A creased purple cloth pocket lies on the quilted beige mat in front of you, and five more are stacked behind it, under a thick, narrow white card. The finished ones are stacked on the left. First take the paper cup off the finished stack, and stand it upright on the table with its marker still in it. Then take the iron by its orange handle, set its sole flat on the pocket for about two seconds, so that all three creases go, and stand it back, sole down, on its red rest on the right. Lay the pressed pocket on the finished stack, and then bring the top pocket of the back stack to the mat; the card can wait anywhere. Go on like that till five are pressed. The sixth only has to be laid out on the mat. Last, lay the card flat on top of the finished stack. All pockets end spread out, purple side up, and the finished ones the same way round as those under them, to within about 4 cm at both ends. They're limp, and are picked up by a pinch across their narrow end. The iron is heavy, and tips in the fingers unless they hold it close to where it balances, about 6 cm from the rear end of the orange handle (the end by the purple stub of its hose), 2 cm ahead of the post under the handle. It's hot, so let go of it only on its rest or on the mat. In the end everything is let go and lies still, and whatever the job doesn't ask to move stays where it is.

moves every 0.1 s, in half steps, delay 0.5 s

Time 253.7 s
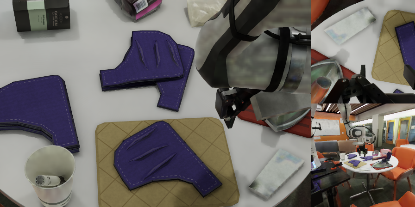C553 R559684386501600501403502475066e550535306

R558516590497526503500
R558524594497526503500
R557528591496524505500
R558536594498524506500
R560542595498526504500
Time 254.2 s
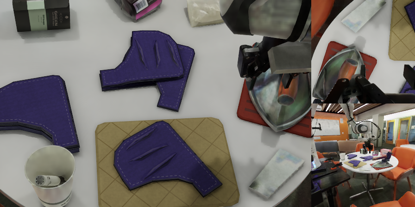C553 R569675398502600501400502491066e552537307

R559546592497524503500
R557550591497524503500
R552552587497522503500
R546550580498520504500
R536548568498516506500
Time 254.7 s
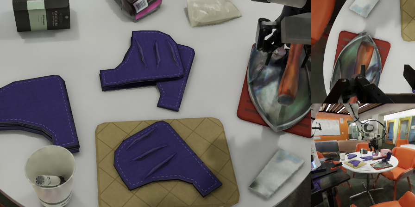C553 R579674412501600501400501507066e555544314

R532544557498514506500
R528540551498512506500
R524538545498510504500
R522536540498508504500
R518536534498508504500
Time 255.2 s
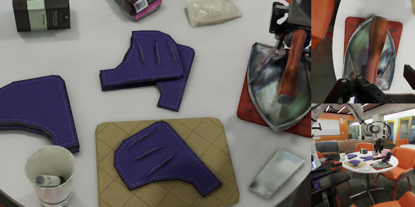C553 R587678424502600501402502520066e558554322

R516536529498506504500
R517534527498506504500
R518534525498506506500
R516534524498506506500
R514532519498504506500
